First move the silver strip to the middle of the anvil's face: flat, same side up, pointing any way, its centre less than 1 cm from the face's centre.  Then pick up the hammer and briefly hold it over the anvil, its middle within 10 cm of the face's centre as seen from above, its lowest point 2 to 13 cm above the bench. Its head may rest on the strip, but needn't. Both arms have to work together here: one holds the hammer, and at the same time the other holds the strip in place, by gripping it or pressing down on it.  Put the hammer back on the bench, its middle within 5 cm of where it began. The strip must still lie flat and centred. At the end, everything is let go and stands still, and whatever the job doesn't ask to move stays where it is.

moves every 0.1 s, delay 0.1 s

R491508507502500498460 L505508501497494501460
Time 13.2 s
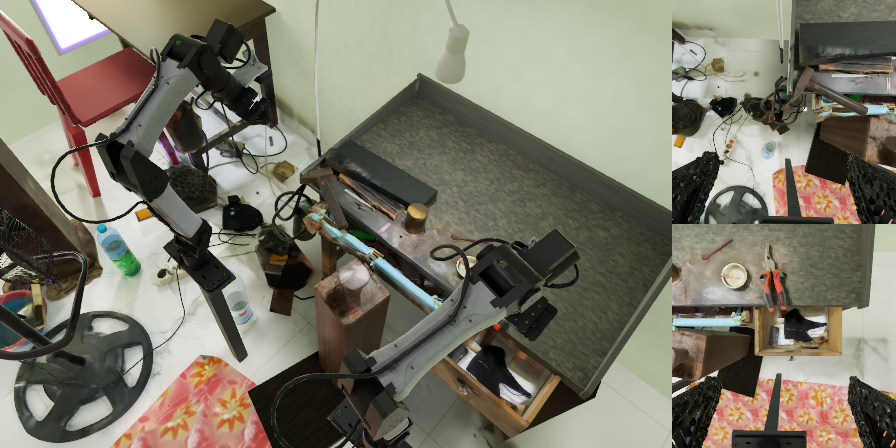C554 R577695340530590532571501430094 L453692465534587534572499431094

R482515513504500496460 L510516502494488501460
R474519519506501494460 L516524503492484502478
R475512521509503491479 L518529505492482502500
R479510523510506489490 L518528508493482501500
R492503516508507491500 L512518507497486500500
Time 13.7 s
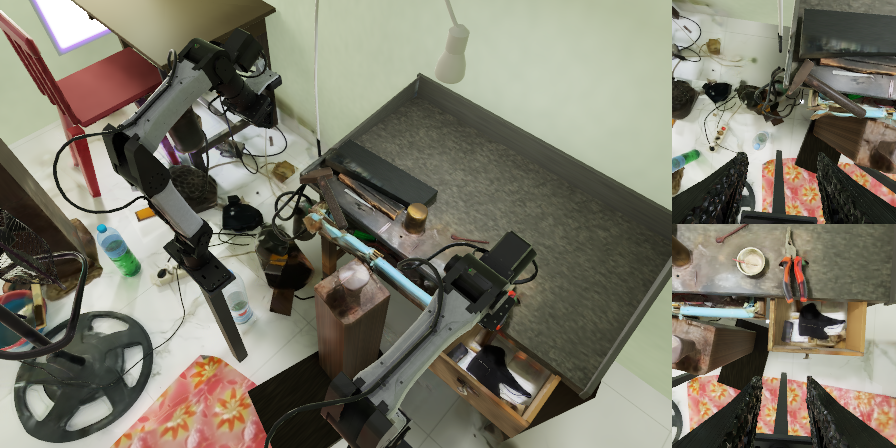C554 R564706346529589535575502434034 L459701464527592529580496441052

R493505517508508491500 L512516508497486499500
R492507519509508491500 L514518507497485500500
R481514521509506491500 L518525507495484501500
R490504515509507493500 L513521506496488501500
R493502516510509492500 L513520506496487500500
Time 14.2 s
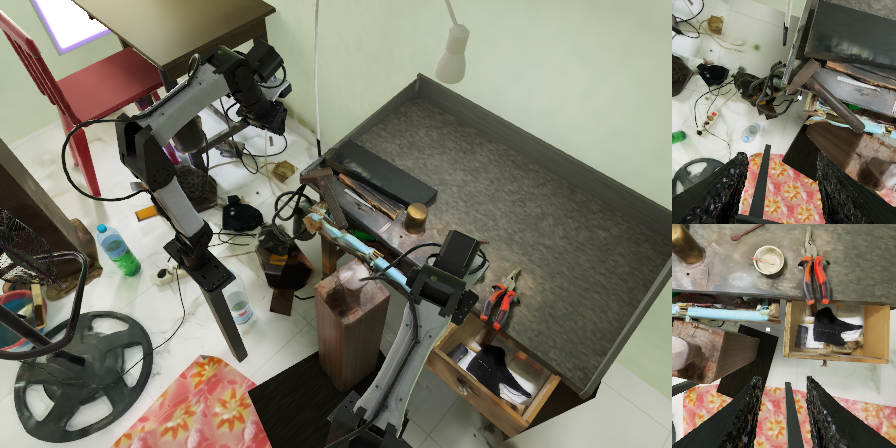C554 R555715353533586538576500435034 L465709466521594527588494454052

R491504519510509492500 L513520505497486500500
R481512522510507491500 L518525505495485501500
R490505516509507493500 L513521504496488501500
R493503516511509493500 L513521505496487501500
R492504519512509492500 L513522504496486501500
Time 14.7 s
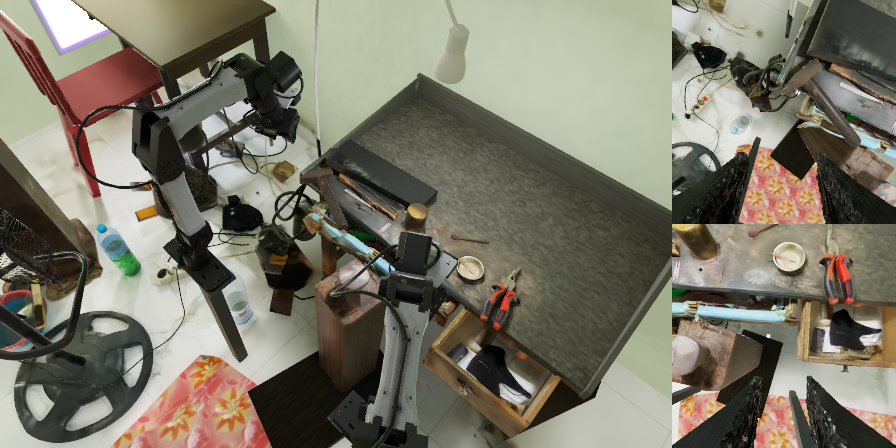C554 R548721359539583541574499433034 L470716467517596524594492467052

R482512523511507492500 L517526504495485502500
R490506518510507494500 L512522503496488502500
R492506519510509494500 L511521503496488502500
R489509522510508494500 L512521503496487501500
R480516525509507493500 L516527503495485502500
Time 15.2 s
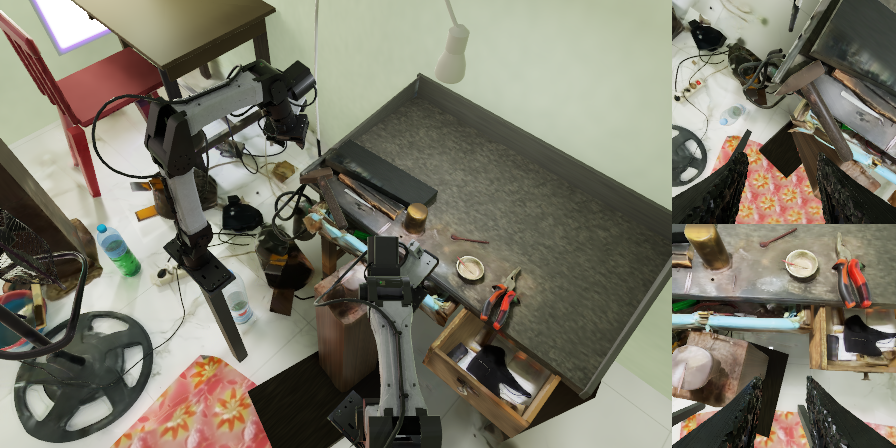C554 R539728366543577546574499432034 L475724469512597521598492481052

R488511518508507494500 L513521502496489502500
R490509518510508494500 L513520503496488502500
R488509520511507494500 L514518504496487501500
R480516524510506493500 L518522504495485502500
R487511518508506494500 L515515503497489501500
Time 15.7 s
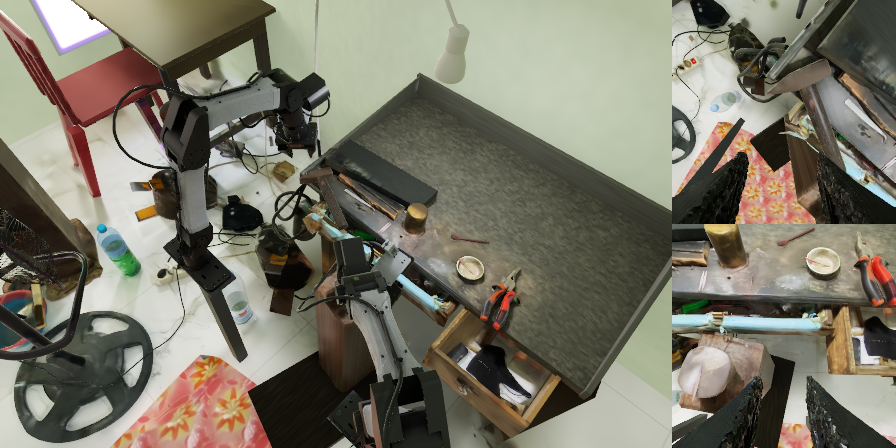C554 R529737373547573549573498432034 L480735469506599514600495496052

R488509519510506495500 L515515503497489500500
R486509521511506494500 L516515503497487500500
R478516524510505493500 L520521504495486501500
R486512517508505494500 L516517501495489501500
R487508518510506495500 L515517500495489501500
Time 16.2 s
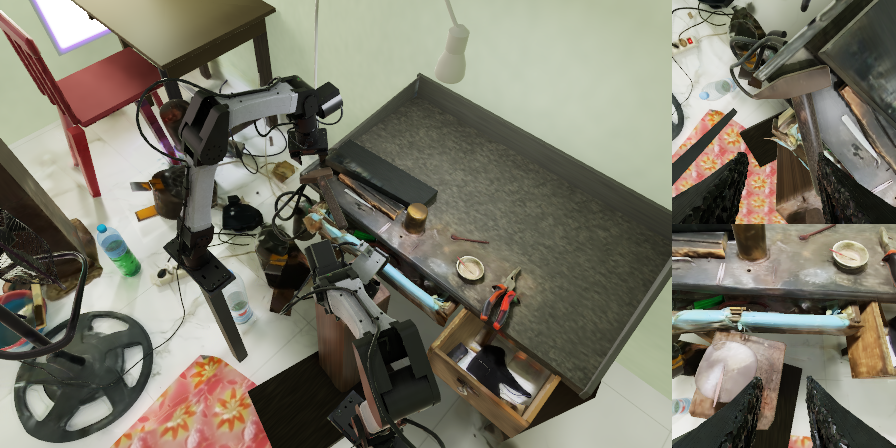C554 R520746379551569551573496432034 L486743471502599511600497509052

R487503520511506495500 L515514499495489500500
R482507521510505494500 L517515499494489500500
R483504522510504495500 L515517497494490500500
R489495520511504497500 L511512496495492500500
R492492518511504497500 L509509496495492500500
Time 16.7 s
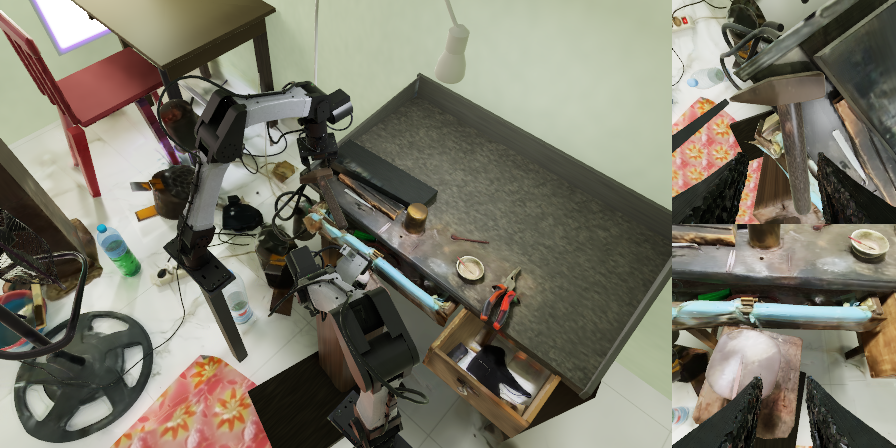C554 R514753384555565553571496430034 L490749472501600507598498521052

R492493516510504496500 L510507497495492500500
R491495515508503495500 L509507496495492501500
R493495513507503495500 L506508495494493502500
R494494512508503496500 L504508493494494502500
R495493512508503496500 L503507492494494502500
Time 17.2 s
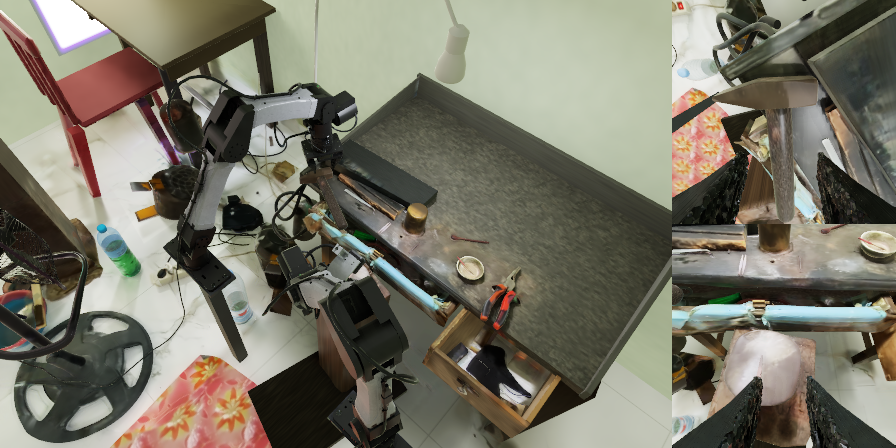C554 R511754387557561555570498429034 L494751474502600505596497529052

R494494511507503496500 L502507491494494503500
R495494511507503496500 L502507492494495503500
R496492509506502496500 L500505492494497503500
R499491508505502496500 L497504490494498503500
R499490507505502496500 L496502490495499504500
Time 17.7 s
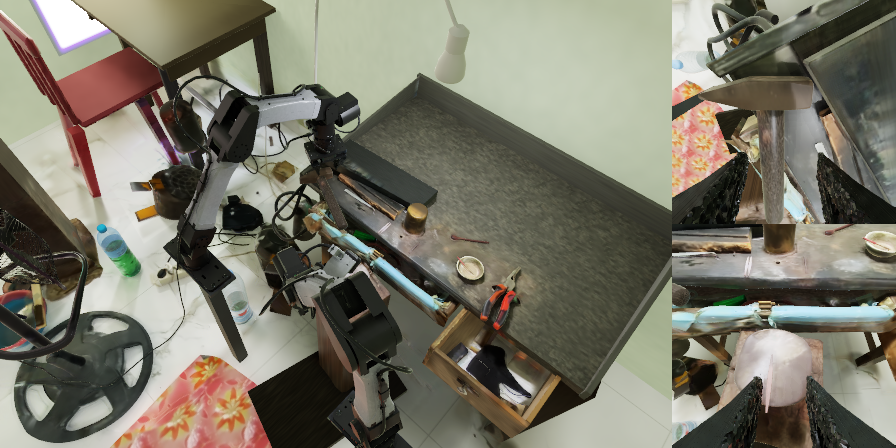C554 R509755388558559556570499429034 L495753474502600504594497533052

R500491507505502496500 L496502490495499504500
R500492506504502496500 L496502491495499504500
R500492506504502497500 L496502491496499503500
R500493505504502497500 L496502493497500503500
R501495502502501498500 L497501495
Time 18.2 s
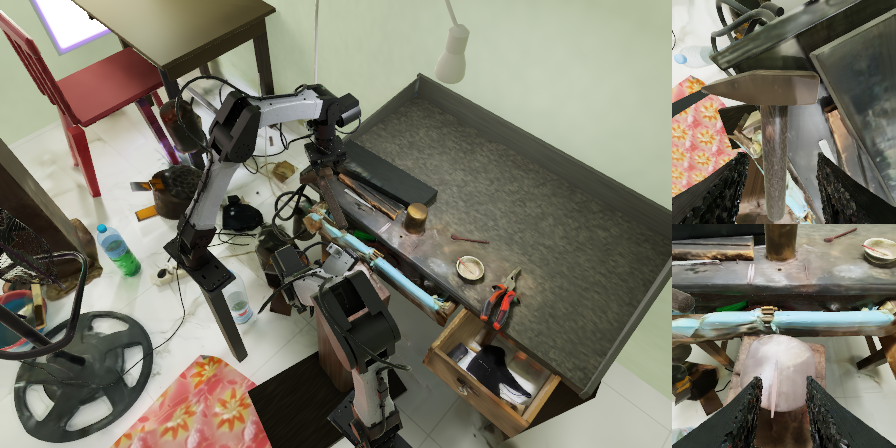C554 R509754390560556557569500428034 L495753473500600501594500534052

R501498500 L498501498
hold
hold
hold
hold
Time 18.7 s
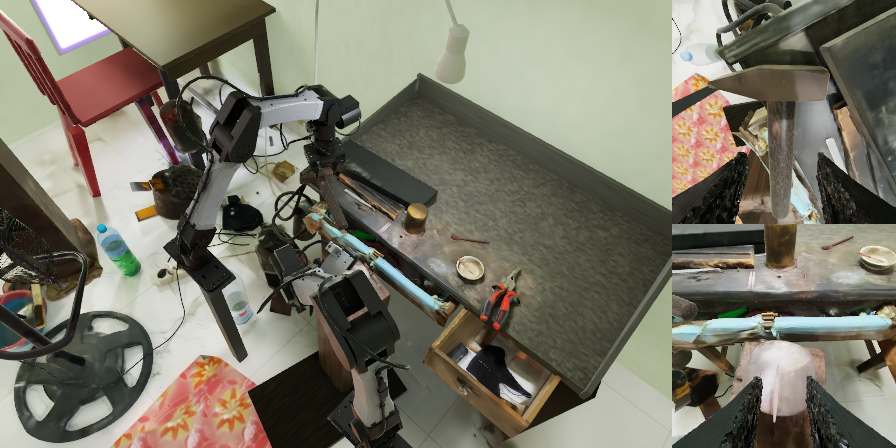C554 R509753390561555557569500428034 L494753472498600499594502534052

hold
R499506501 L500505501
R499511502499501500500 L499509501500499499500
R499516503 L499517500
R498517503 L498524500
R498515503 L498529501
R499515503502501502500 L500529503
R500514501 L501528504
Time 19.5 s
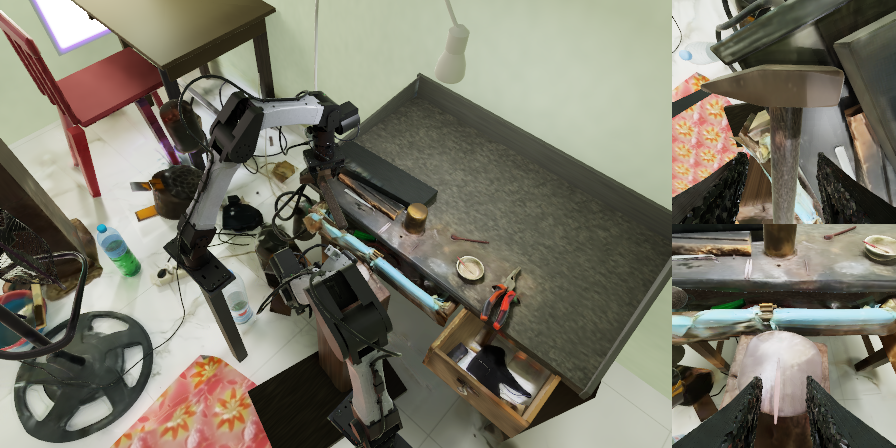C554 R509759391562555556568498427034 L493760471497600498594503534052

R500513500 L502526504
R501510498501500501495 L502522504
R502510497499500501495 L501518503
R502510495498500500495 L500515503
R503510494498500500495 L500513502
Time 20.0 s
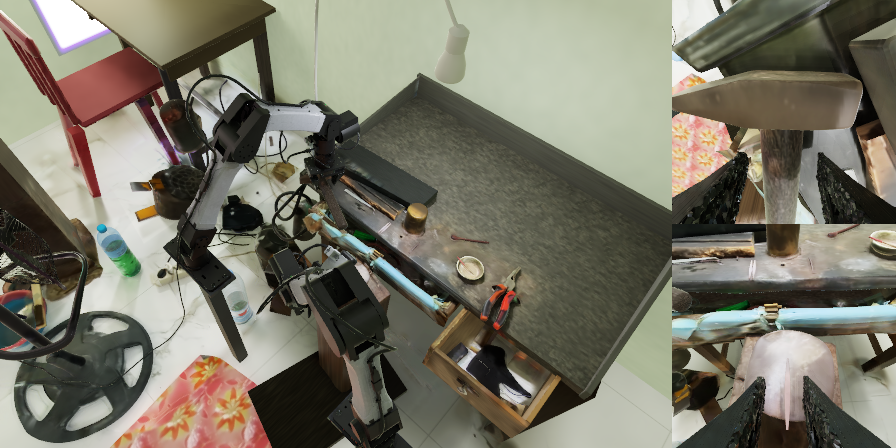C554 R508760392562554557568501426029 L494766471498600499594502534052

R502510494498500500495 L499510502
R502510494497500501495 L498509501
R502510494497499501495 L498508501
R502510494497499501495 L498507501
R501510494496499501495 L497507501
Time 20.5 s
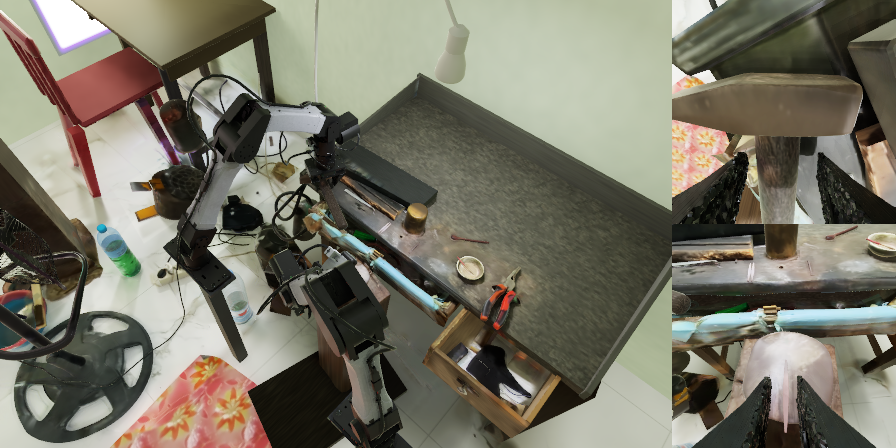C554 R509760392563552558567502426020 L494767471499600499594501534052

R500510495496499501495 L498506500
R499510495495499502495 L499503501
R499510495495499502495
R500510495495499502495
R499509496496499502495
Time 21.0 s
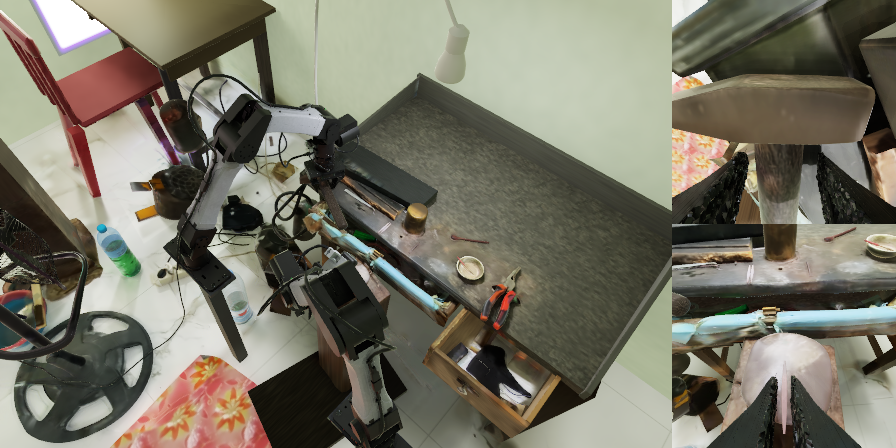C554 R509760392563552558567502426011 L494769471499600500594501534052

R500509495495499501495
R500509495495499501495
R501509494495499500500
R501509494495499500500
R501508494495499500500
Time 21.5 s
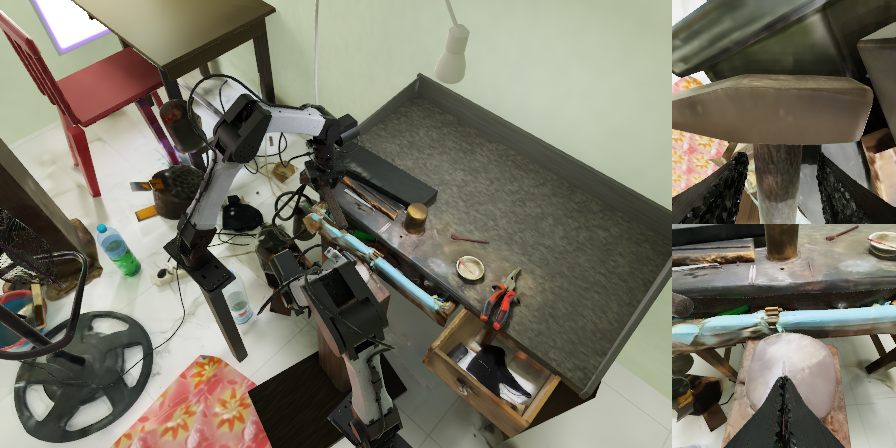C554 R509760393562552559567504426003 L494769471499600500594501534052

R501509494495499500500
R501509494495499500508
R502509494495499500500
R502509494495499500500
R501509494495499500500
R501509494495499500500
R501509494495499500500
R502509494495499500500
R502509494495499500500
R502503494495499500500
R502498495495499500500
R503497495495499500500
R504496497495499500500
R506495499495499500500
R506496501495498500500
R508496503495498500500
R509497504494499502500
R509498505493499504500
R506499504492499506500
R504500503490498507500
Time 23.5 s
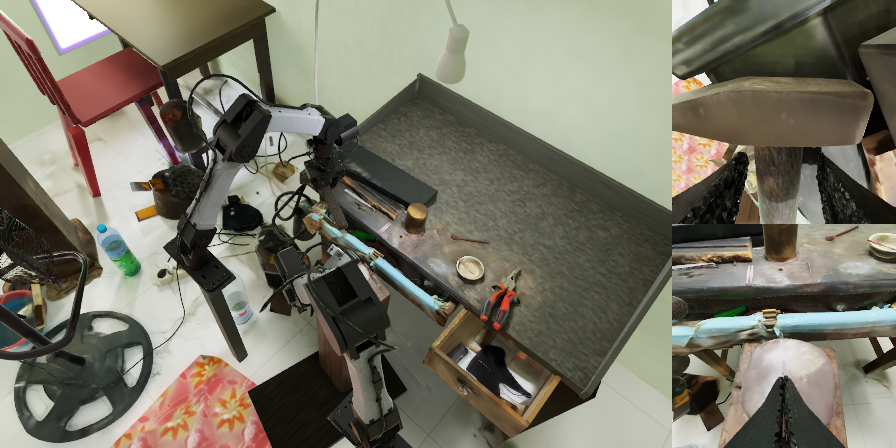C554 R511760394562554557567503425003 L494769471499600500594501534052

R502500501491498506500
R500500499492497505500
R500500498493497504500
R500500498493497503500
R500500498494497503500
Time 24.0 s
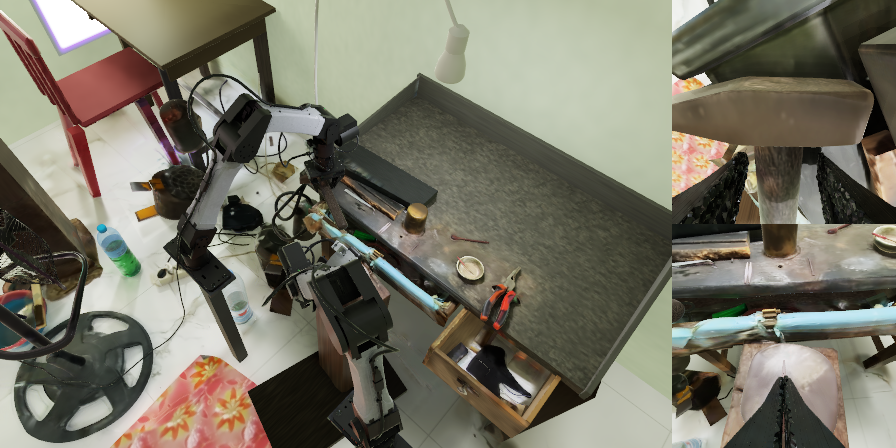C554 R512760395560557556566503425003 L494769471499600500594501534052

R500500497494498503500
R500500497494498503500
R500500498494498503500
R500500498494498503500 L500500499500500500460
R500500498494498503500 L500500500500500500460
R500500498494498503500 L500500500500500500478
